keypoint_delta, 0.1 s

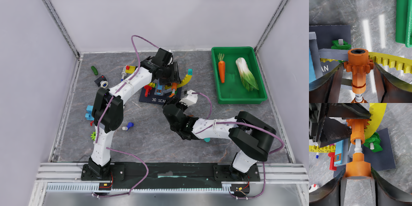R 51 820 468, 5 23 97, 84 52 -17, 36. L 68 814 565, 49 76 42, 87 -47 -16, 51. Camera 948, -4 88 48, 100 4 0

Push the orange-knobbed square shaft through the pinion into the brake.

R500500500506504499494496501 L479475491502495504503496504
